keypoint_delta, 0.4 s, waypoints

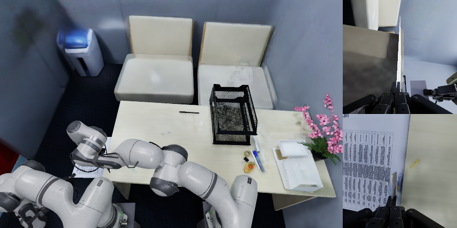R -416 1183 464, 6 100 0, 100 -6 3, 3. L -596 1324 388, 62 -12 78, -21 -98 1, 2. Camera 1271, 1 84 54, 100 -2 0

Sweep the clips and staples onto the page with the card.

R508499505508500502499500502 L502499500503504499501496499
